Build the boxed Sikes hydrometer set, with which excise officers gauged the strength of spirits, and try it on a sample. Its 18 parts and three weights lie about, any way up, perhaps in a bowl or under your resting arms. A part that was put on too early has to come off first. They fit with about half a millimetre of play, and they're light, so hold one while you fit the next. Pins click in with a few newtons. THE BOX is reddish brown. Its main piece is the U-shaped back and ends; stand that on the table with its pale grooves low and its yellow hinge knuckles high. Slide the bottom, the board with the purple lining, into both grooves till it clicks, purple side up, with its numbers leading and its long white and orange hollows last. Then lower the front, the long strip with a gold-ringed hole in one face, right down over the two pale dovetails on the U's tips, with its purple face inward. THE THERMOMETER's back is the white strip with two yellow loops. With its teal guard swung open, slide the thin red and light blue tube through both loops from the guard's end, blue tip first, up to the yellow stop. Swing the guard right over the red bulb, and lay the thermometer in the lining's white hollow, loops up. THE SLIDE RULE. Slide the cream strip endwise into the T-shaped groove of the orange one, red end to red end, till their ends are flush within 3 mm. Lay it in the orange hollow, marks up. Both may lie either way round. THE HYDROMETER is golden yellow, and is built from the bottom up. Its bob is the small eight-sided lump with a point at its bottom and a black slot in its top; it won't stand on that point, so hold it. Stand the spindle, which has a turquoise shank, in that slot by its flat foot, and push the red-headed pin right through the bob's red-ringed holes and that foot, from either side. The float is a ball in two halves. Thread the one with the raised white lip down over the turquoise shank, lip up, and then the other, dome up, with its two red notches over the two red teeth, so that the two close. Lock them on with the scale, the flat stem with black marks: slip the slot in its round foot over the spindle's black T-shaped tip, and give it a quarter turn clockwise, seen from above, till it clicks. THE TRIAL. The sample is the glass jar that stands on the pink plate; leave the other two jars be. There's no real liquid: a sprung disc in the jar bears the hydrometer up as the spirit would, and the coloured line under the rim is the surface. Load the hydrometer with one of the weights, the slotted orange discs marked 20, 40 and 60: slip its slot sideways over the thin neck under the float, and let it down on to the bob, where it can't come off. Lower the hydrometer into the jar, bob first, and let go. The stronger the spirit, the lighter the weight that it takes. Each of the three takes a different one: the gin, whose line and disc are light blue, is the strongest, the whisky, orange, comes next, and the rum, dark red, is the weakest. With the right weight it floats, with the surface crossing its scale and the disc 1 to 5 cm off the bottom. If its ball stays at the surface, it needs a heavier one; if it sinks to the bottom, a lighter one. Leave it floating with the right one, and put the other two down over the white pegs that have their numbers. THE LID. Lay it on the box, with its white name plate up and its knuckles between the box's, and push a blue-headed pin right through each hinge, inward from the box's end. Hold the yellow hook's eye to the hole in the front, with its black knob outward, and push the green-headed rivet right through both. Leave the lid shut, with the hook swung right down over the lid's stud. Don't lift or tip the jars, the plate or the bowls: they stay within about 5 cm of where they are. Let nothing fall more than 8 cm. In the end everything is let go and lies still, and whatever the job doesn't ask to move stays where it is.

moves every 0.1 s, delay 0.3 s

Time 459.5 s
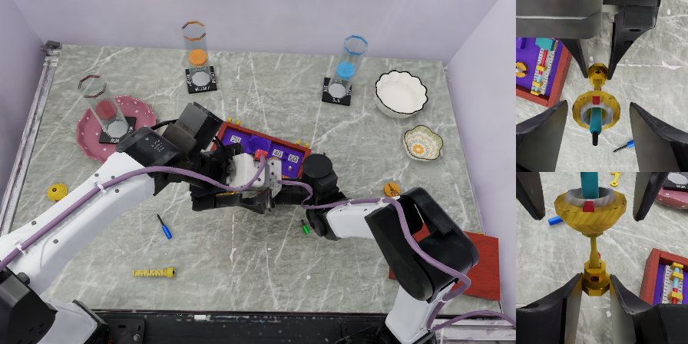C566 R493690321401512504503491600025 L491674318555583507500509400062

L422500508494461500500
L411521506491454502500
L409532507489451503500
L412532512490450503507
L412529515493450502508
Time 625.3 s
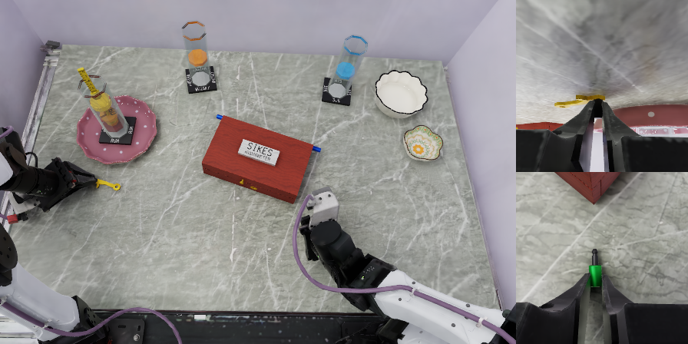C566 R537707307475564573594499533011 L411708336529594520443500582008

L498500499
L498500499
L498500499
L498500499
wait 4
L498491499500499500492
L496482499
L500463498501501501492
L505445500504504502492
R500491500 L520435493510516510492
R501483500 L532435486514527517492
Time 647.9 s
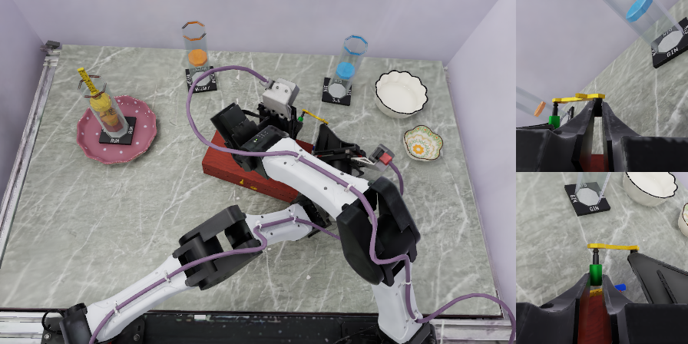C566 R532678363563525574578472443011 L549681362512487598565576503008

hold
hold
R502502499
R502502500
R502502499499501498490
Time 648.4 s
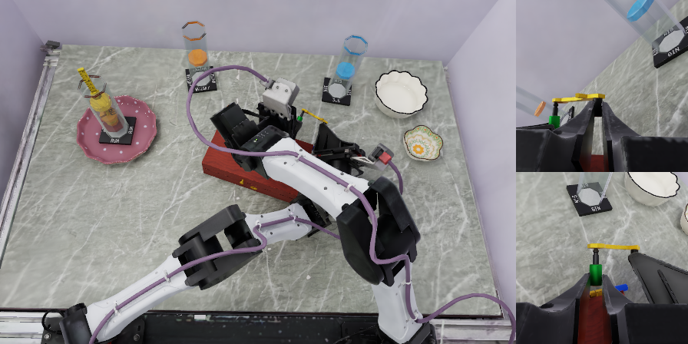C566 R532678363563525574578473443011 L548681362511487598565576503008

R502501499
R501501498499500497490
R501502498498500497490
R501502498498500497490
R501502497498500497490
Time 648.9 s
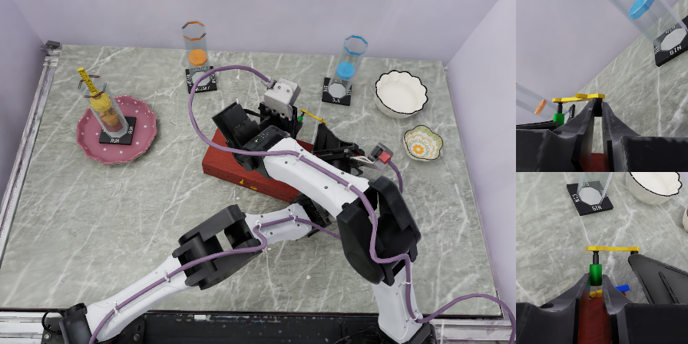C566 R532679364562526574578474443011 L548681362510487599565576503008

R501502498498500497490
R501502498498500497490
R501502498498500497490
R501502498499500497490
R501502498
R501501498
R501501498
R501501498
R501501498
R501501498
R501501498
R501501498
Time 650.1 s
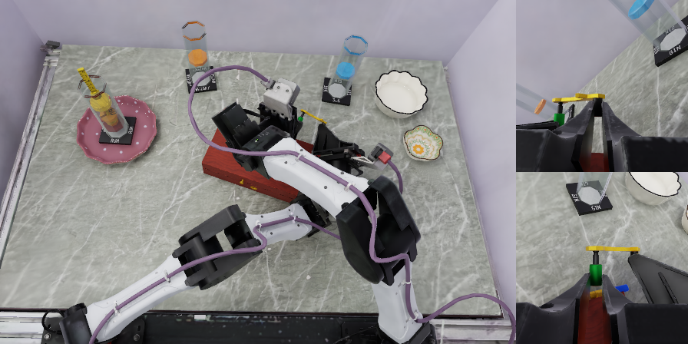C566 R532679364563526574578473443011 L548681362510487599565576503008

hold
hold
hold
hold
hold
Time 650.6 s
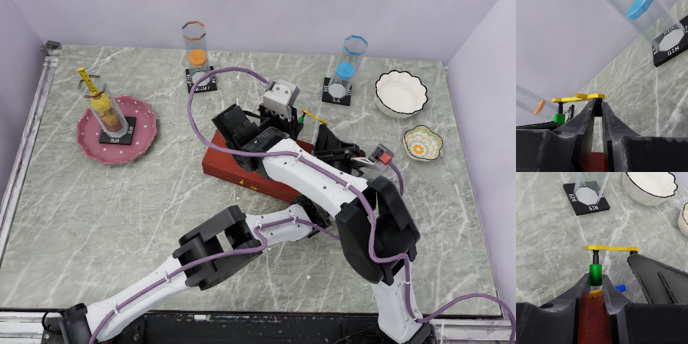C566 R533679363563525573577471443011 L548681362511487599565576503008

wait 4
R498499501
R498497502
R498497502
R498497502
R498497502
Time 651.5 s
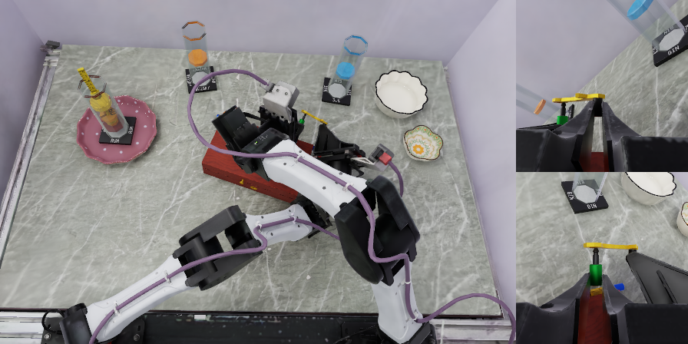C566 R533680363563525573577470443011 L548682362510487599565576503008

R498496502
R498497502
R498497502
R498497502
R498497502
R498496502
R498496502
R499496502
R499497501
R500497501
R500497501
R501498501
R501498501
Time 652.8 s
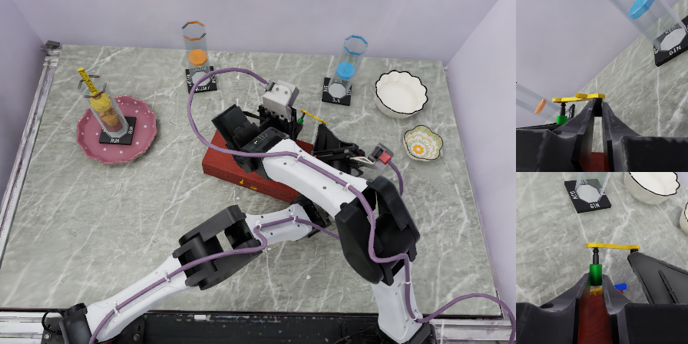C566 R533679363563526573578471444011 L548681362510487599565575503008

R501498500
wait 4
R498498500
R496497499
R497497499
R498499498
R499503497 L501502500
R499503497 L501503500
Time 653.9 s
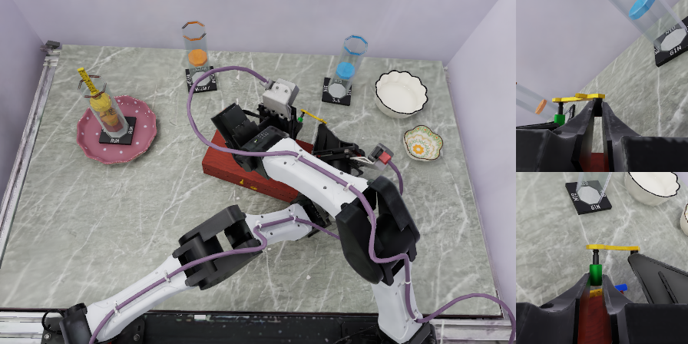C566 R532678364562526574578472444011 L548681362510487599565576504008

R499503497 L501502500
R499504497 L501502500
R500504498 L500503501
R501504498 L500502501
R502503498 L501502500
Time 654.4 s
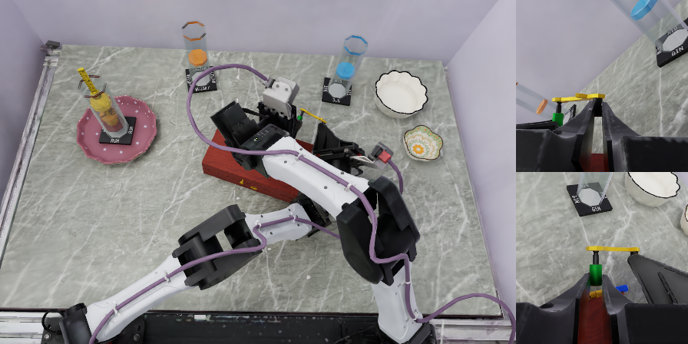C566 R532678364563526574578473443011 L548681362510487599565576504008

R502503498 L501502500
R501502499
R501502499
R501502499
R501501499
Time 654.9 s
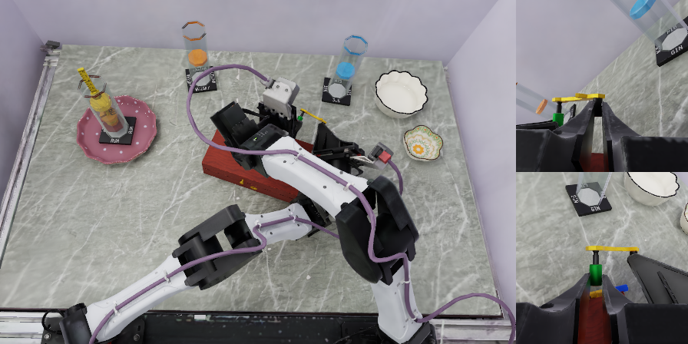C566 R532678363563525573577473443011 L548681362510487599565576504008

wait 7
R502500501
R503500503500501501490
R504499504
R503499505
R501499505
R501499504
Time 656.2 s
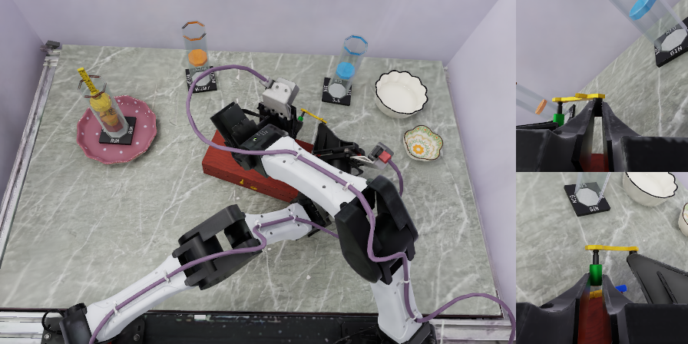C566 R532678363564525573577472443011 L548681362510487599565576503008

R501499504
R501499504
R501499505
R501499504
R500499504
R500500503
R500500502 L499502500
L499502500
L499502500
L499502499
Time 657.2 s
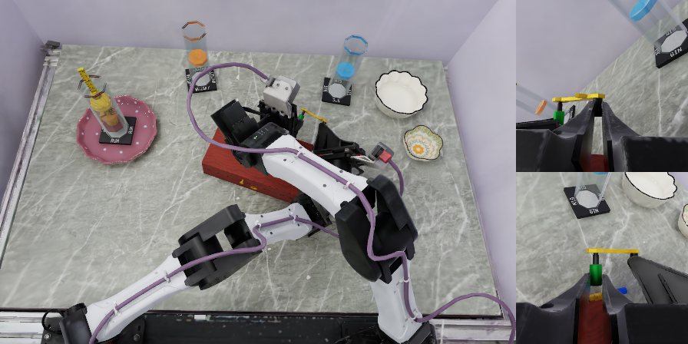C566 R533677364564525573577472442011 L548681362510487599566575503008

L499502499
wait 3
R500500502
R501499503
R502498504
R502497505
R502497505501500500490
R502496506
R502496506
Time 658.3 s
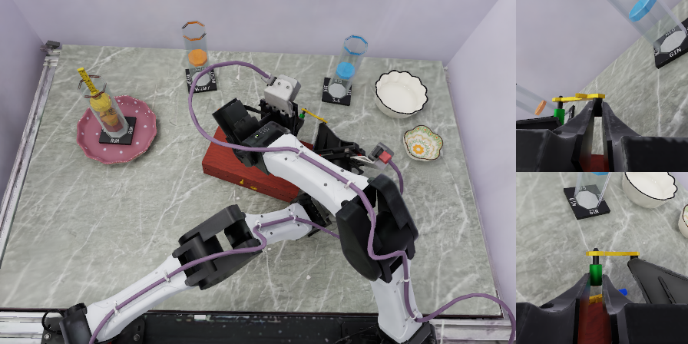C566 R533677365564525573577472442011 L548681362511487599566575503008

R501497504
R500498502
hold
hold
hold
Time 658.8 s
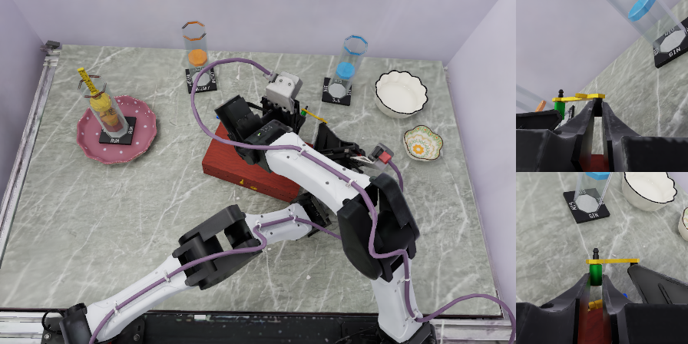C566 R534677366564525573576472442011 L548681362511487599566575503008

hold
hold
hold
hold
hold
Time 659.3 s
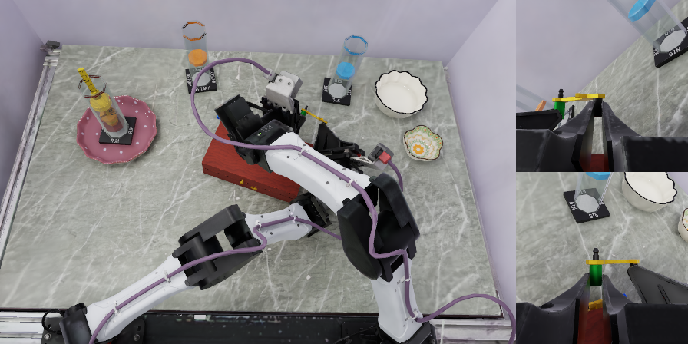C566 R534677366564525573577472442011 L548681362511487599566575503008

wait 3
L500500500500499500514
L500500500500499500514
L500500501500499500513
R500500497 L503499501
R500501496 L504498501
R499501496498499498490 L505498501
R500501496 L504498501
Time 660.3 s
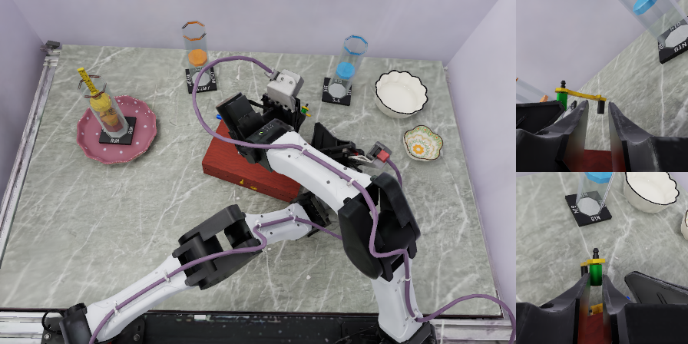C566 R534676368564524573577475441011 L546681362507487599566575505021

R501501496 L504498501
R502500497 L504498501
R502500498 L504499494
R501498498 L503502487500502500500
R501498499 L500505479
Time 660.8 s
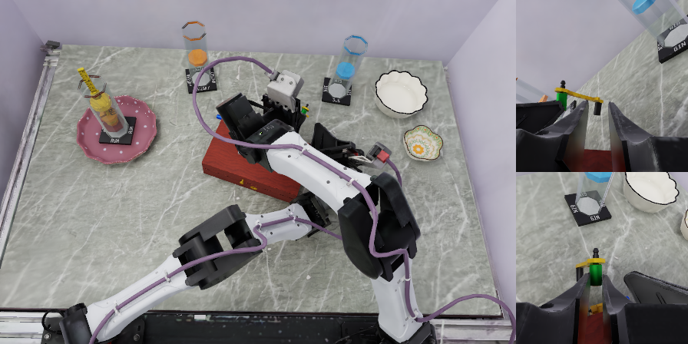C566 R534677367564524573577474441011 L547682362508487599566575505021

R500498499 L499508471
R500497499 L499502465501502498536
R500497500 L498490464503501495536
R500497500 L497480452504499493526
R499498500 L497470441504498492500
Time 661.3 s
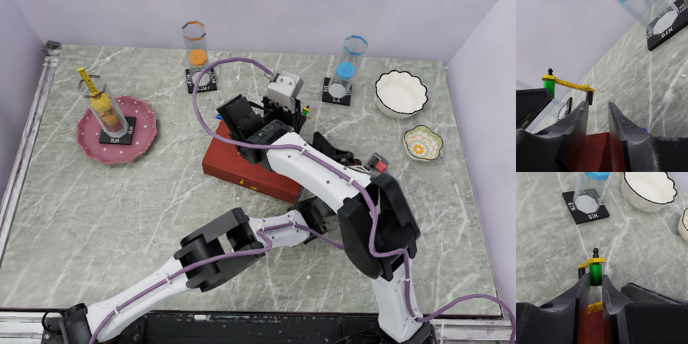C566 R535677367564525572576472442011 L547690357512490599561579501030

R505493495500499502490 L491467430499503491500
R511489491500498503490 L486467423495508491500
R522478481500496506490 L472471435486517491500
R526467477501494511490 L464474451479523488500
R529461474502492514490 L457483466470532489500
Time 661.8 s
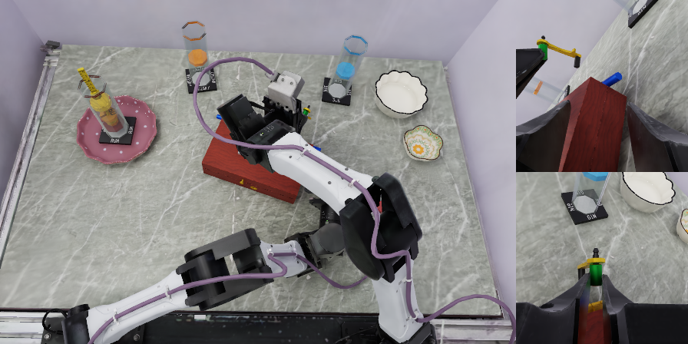C566 R537676365565525572576470442011 L546694334519494598556583495056

R530460476502491515490 L455494473464538490500
R528466474500490515490 L457505480461541493500
R524473473498489514490 L460513482460542496500
R509491466497487514490 L466517486462543499500
R497507458496486513490 L468517487463543501500
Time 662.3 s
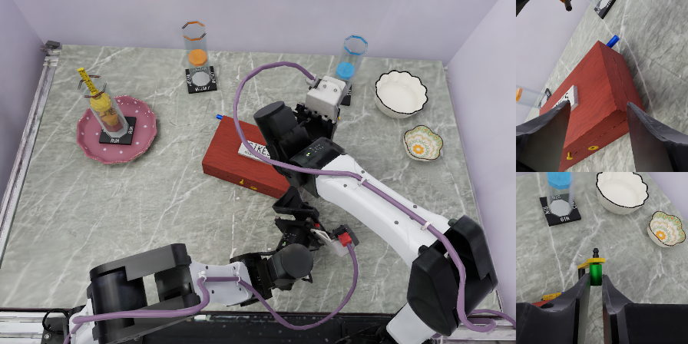C566 R551659350557530577582481446011 L528684321553519583550571451056

R478530457494488510490 L469513497464543502500
R463544461494489509490 L469508506465544502500
R453553466494492509490 L475496519469542501500
R455558467495495508490 L479490524472541499500
R458555468497497509490 L481499515473537500500
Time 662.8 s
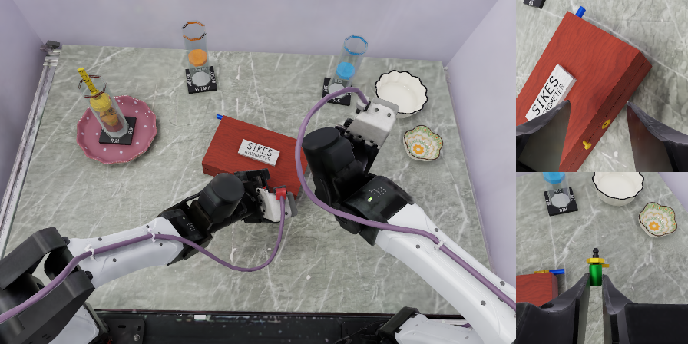C566 R552655334542535583590494457011 L512686329578546541522542412056

R461554468498499508490 L480505505473534501500
R464552468499501507490 L480506496475529501500
R465549468500501507490 L481501494477525501500
R471543473500502506490 L482499490479521500500
R478537477501503504490 L482497488480518500500
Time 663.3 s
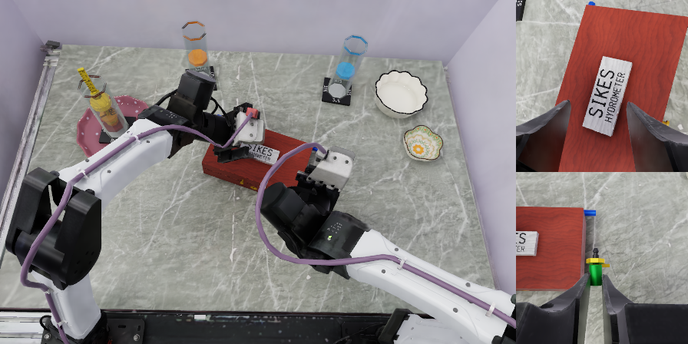C566 R535673320530543585594500467011 L506681352585552500488521403056

R487527486501504503490 L485498482482513500500
R492520492502504502490 L487498479483510500500
R496512497502504501490 L489498474485506500500
R498509500502503499490 L493495477488504499500
R500508501501502498490 L495496479490502498500
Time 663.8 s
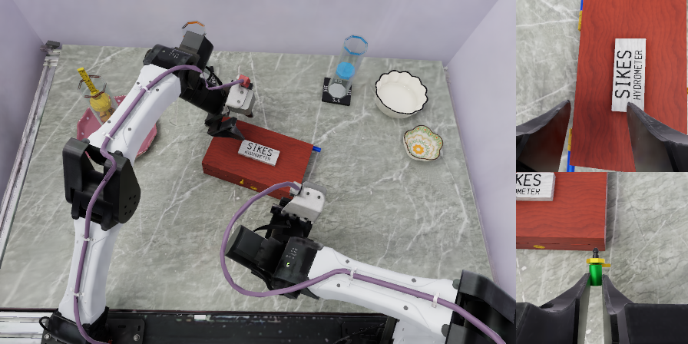C566 R525684311526546585595505468011 L502681358582553479469510405056

R499508501501502497490 L496495485492501498500
R499507501501501497490 L497495488493501497500
R499507501501501497490 L497495489494500497500
R499505501 L498495492495500497500
R499502501 L499497495497500498500
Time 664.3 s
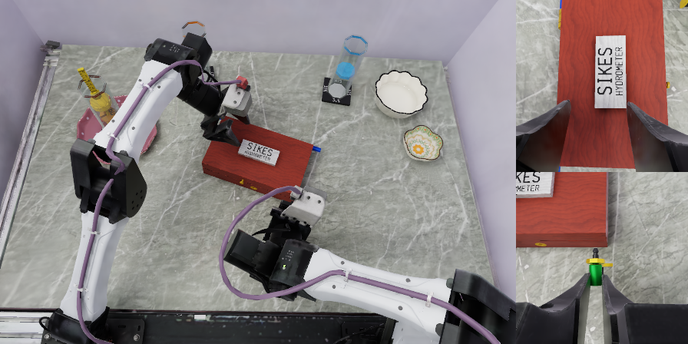C566 R525685311527546585594507466011 L501681355581553473466504406056

R499499501 L500497497
R499498501 L500498498
R498499501
R498499501
hold
